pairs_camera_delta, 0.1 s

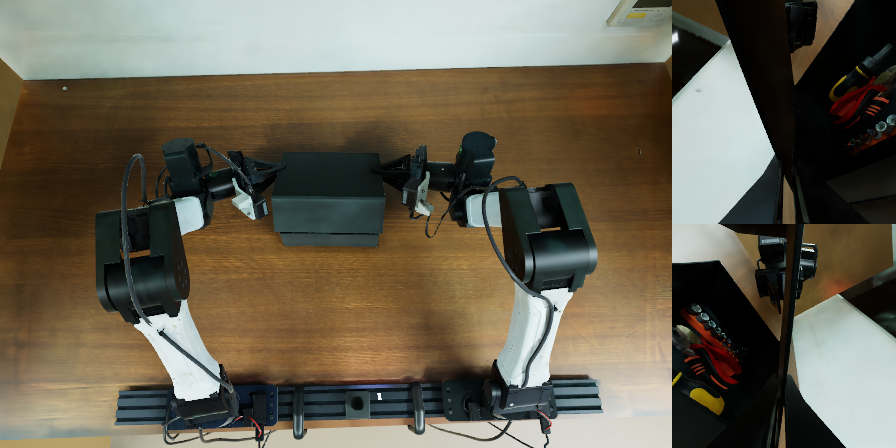R 81 -102 873, -99 -9 10, 1 -79 -62, 6. L -112 -108 883, 93 -27 23, 5 74 67, 9. Camera 914, -1 -35 -94

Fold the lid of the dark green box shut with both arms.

R: position x=+0 y=+19 z=+8 rotation rx=+10.3 ry=+0.3 rz=-2.0 grip=-1 | L: position x=-4 y=+21 z=+5 rotation rx=+6.6 ry=-1.1 rz=+1.4 grip=-1
